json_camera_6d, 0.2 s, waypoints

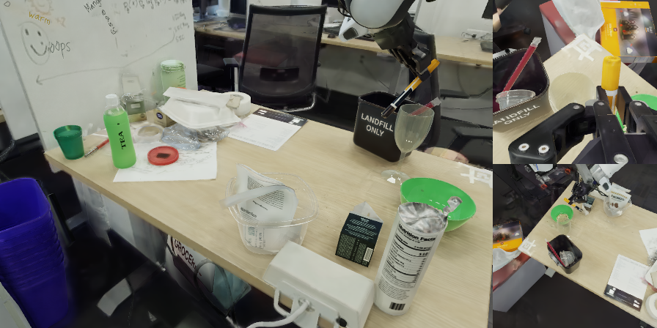R 388 -201 725, 70 52 49, 18 53 -83, 15. Camera 522, 2 -85 -53
{"arm": {"position": [0.388, -0.201, 0.725], "rotation": [0.691, -0.669, -0.275, 0.184, 0.530, -0.828], "gripper": 0.015}}

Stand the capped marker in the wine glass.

{"arm": {"position": [0.409, -0.239, 0.726], "rotation": [0.507, -0.729, -0.461, 0.151, 0.601, -0.785], "gripper": 0.004}}
